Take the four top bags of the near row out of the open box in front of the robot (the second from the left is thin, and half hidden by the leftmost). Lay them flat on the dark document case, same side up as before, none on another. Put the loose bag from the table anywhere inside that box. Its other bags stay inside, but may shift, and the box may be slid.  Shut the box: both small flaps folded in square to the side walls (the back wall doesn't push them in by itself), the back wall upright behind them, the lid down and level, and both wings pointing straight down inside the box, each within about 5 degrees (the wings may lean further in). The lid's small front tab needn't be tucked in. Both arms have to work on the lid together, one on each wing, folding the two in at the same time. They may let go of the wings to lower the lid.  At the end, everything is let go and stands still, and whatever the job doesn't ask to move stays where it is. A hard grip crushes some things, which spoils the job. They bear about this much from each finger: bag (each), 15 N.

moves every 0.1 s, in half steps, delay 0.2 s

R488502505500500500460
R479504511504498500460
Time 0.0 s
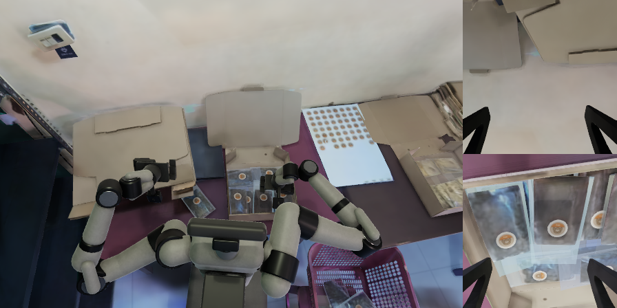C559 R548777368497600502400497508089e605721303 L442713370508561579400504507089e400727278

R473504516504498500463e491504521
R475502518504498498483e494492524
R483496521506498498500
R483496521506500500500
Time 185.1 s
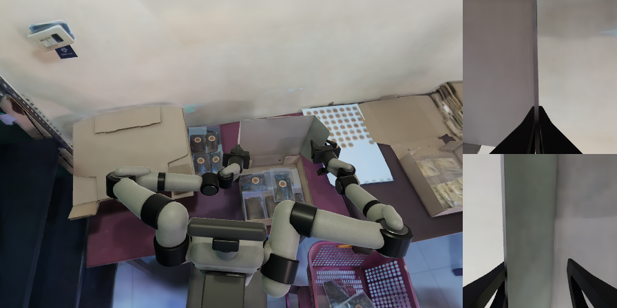C559 R592742412483527595402501483049e605682295 L510738403509533594401499510003e416702343

R481506491498504504492 L506500500500490500500e525488518
R483506493498504502492 L508498499500490500500
R485506493500504502492 L508498499502490500500
R485508491498502502492 L506500500502492500500
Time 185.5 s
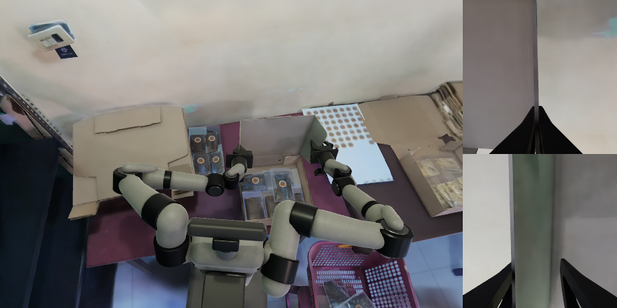C559 R591742412488527596401500487036e605681295 L511738403502533594400499502003e420702346

R483510493498502502492 L506500500500494500500e519486513
R483510493498504502492 L506498502500492500500e521482513
R481510493498504502492 L506498502500492500500
R481508493498504502492 L506498500502492500500
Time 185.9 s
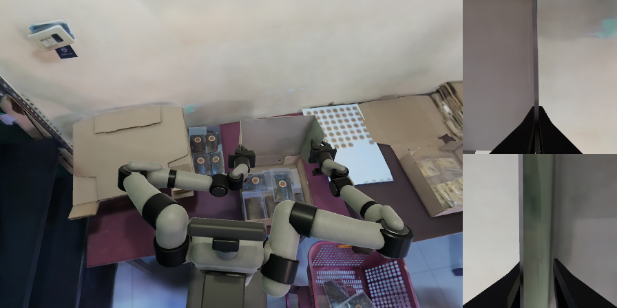C559 R590741412491527596400500491023e605681295 L512738403496533594400500496003e424703348

R481508493498504502492 L506498500502494500500
R481508493498502502494 L506500500500494500500e521488511
R485508493498500502495 L506500500e517486509
R490508495498500502495 L504498500
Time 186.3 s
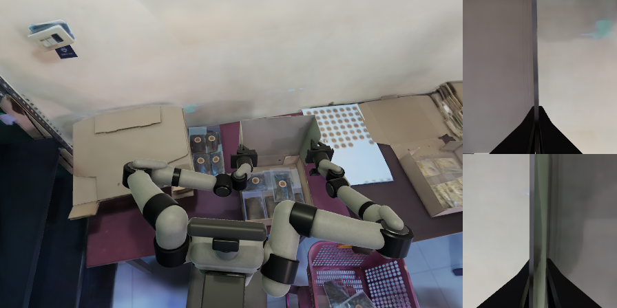C559 R588742412495527596400500495011e605681295 L512738403491533594400500491003e427702350

R489508493498498502495
R494508494
R494508494
R494508494
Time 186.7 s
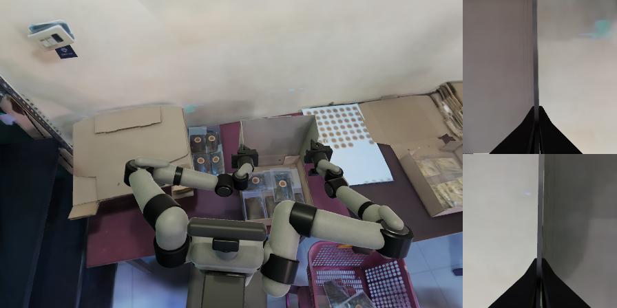C559 R587742412495527596400500495003e605681295 L513738403491532594400500490003e428701351

R496508494498500502506
R496508496
R496506496
R498504498
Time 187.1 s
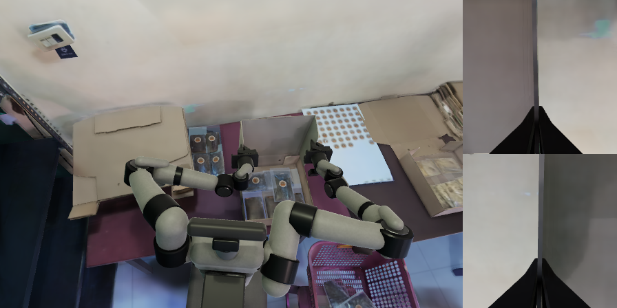C559 R587742412495527596400500495003e605681295 L513738403491532594400499490003e428700351

R498504498
R498504498
R498504498
R500504498
R500504498
hold
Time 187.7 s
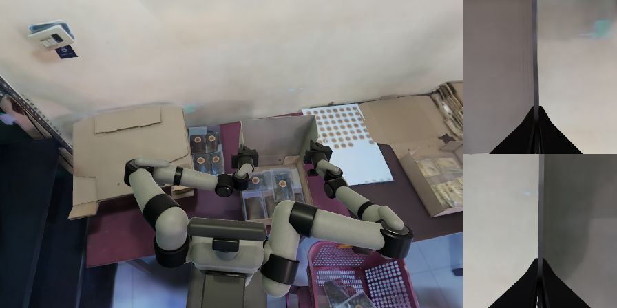C559 R586742411495526596400499495003e605681295 L513738403490533594400499490003e429700351

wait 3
L502500500500496500500
L504500502500494500500
L504498502
Le518464503
Le510480501
hold
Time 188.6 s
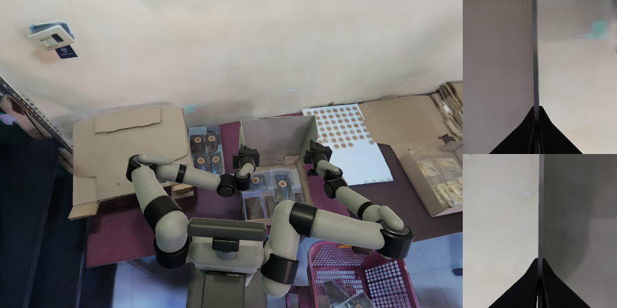C559 R586742411495526596400499495003e605681295 L513738403488533594401500487003e432696352

hold
hold
R500502500500500500540 L500502500500500500540
R500502500500500500540 L500500500500500500540
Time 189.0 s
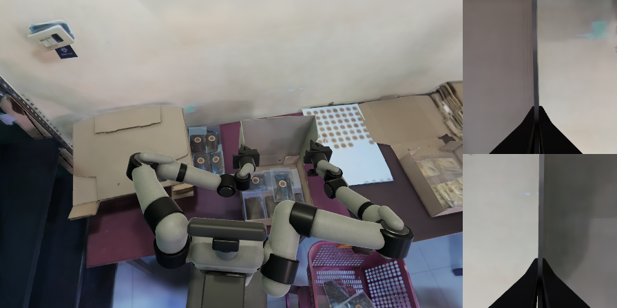C559 R586742411495526596400499495003e605681295 L513738403488533594401500487003e433693352

R500490504502500498530 L500502500500500500528
R501480508504498498511 L498502500500498500508
R501484508
R502490506
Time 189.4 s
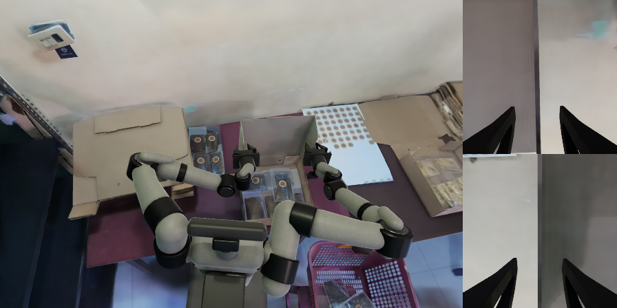C559 R586745410495529596400499495043e605681295 L513738403488532594401500487042e433693352

R502492504 L498504498
R502496502 L498504498
R503496492 L498490494494496498500
R503496484 L499478490488492499500
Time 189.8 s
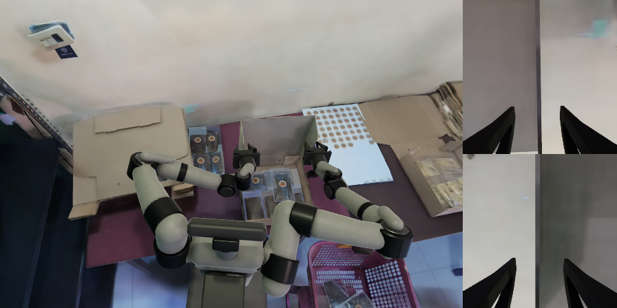C559 R586743411495528596400499495044e605681294 L514738403488532594401500487042e434692352

R504494478 L503466488488490497500e536414492
R501498482 L507472489494494496500e532434492
R501498480 L507472491496496498500
R500496474 L505476488490494497500
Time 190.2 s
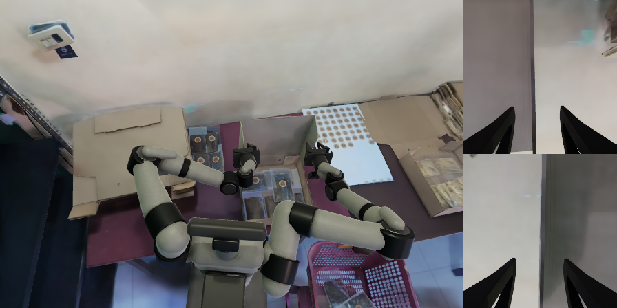C559 R587742408495528596400500495044e604678293 L513735402482540590402500480042e437682351

R500498470 L505470486486490497500
R502494470 L503466488488490497500e517448483
R499496482 L503478492494494498500
R501496486e497498486 L508476495494498496500
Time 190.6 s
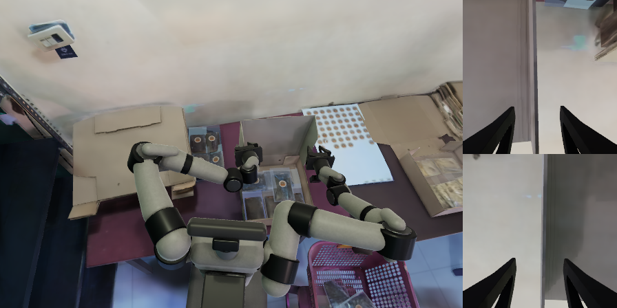C559 R587742403495528596400499495044e602674292 L513731399477548585403499474042e440675350

R499496484e497500484 L506474496488498495500e499466482
R501492488 L504468498486498495500e498458476
R501490488 L500462502488498497500
R501500484 L500470504492500497500
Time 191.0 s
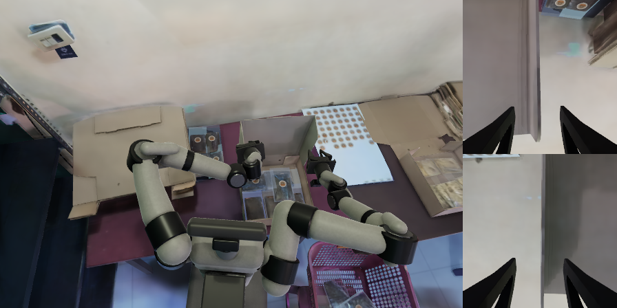C559 R587741400495528596400499495044e601672289 L514727398476556579404500471042e441669347

R499502490 L496478506492502497500
R496500496 L495478508488504497500e492466472
R496500498 L499468512488506495500e494458468
R496500498 L497462516490506497500
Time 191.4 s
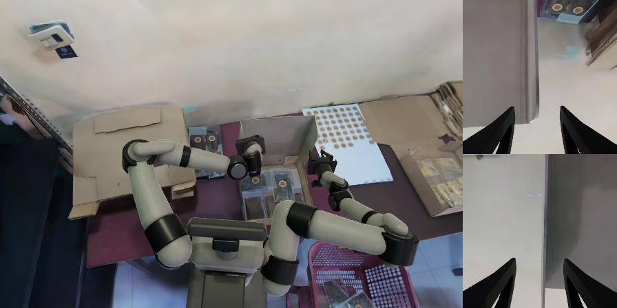C559 R588741398495528596400500495044e600671288 L514722398478563574404499472042e439665344

R496502498 L499470514490504497500
R506502500 L497476514490504497500
R514500501500502502500e501508492 L497480514488506497500e495482482
R522502502e501508492 L497476518486506495500e497478480
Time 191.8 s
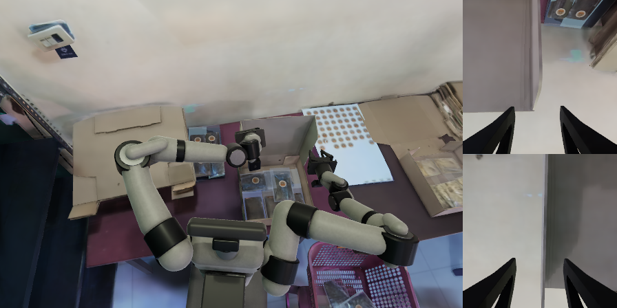C559 R588740398495528596400500495044e600671288 L514715400482569570403499476042e437660340

R521496509500502498500 L497468520488506495500
R517494509 L499474514490504495500
R525498508498502500500 L501486518490502497500
R531500508496504500500 L504496524488502497500
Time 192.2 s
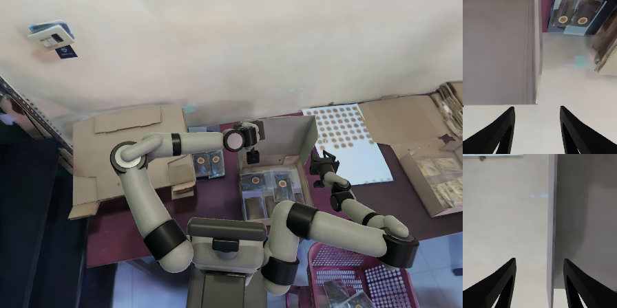C559 R591741398496528596400499496044e601672287 L514711403486576563402500480042e436658339

R535500510 L506496528488502497500e515500509
R533500510 L510498523488504497500e519498509
R535500508496504500500 L512492525490504497500
R530502506 L511492521490504497500
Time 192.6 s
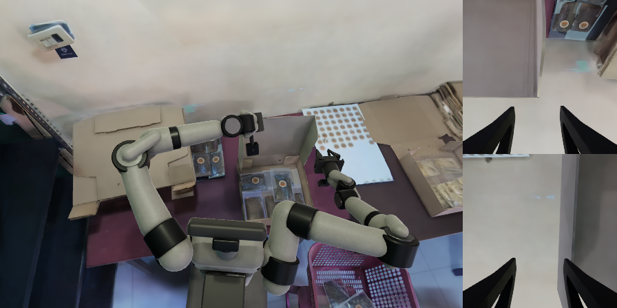C559 R596741400497529596400500497044e601672287 L513710408488582556402500480042e437659340

R529500508 L511496521490502497500
R529500508498502500500 L510506523488500499500
R526502506 L512504525488500499500
R528502506498504500500 L512504523488502497500e529502512
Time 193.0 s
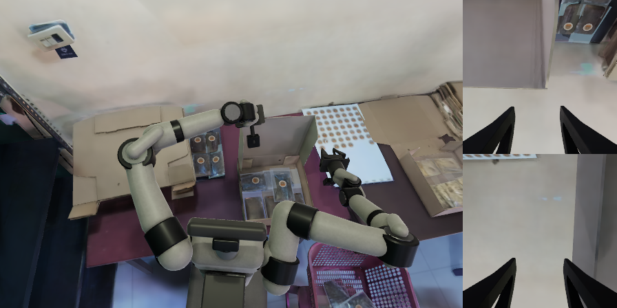C559 R601741401498531595400500498044e601673288 L515708413490585551402500481042e441660343

R529500508 L512504523490502497500e531500510
R529500508496504500500 L512500527492502499500
R528502506 L516500523490502499500
R522502504 L516502523488502497460
